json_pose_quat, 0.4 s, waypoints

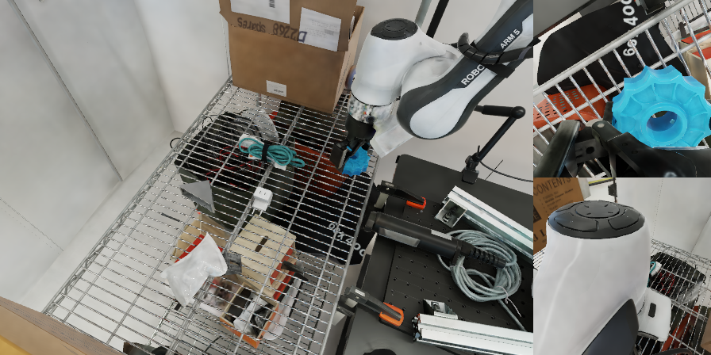R 451 -172 56, 0 -1 -100, 44 90 -1, 81. Camera 411 381 682, 26 -53 -80, -90 -44 0
{"arm": {"position": [0.451, -0.172, 0.056], "rotation": [0.001, -0.228, -0.974, 0.004], "gripper": 0.081}}

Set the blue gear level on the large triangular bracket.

{"arm": {"position": [0.456, -0.169, 0.080], "rotation": [0.000, -0.227, -0.974, 0.001], "gripper": 0.041}}
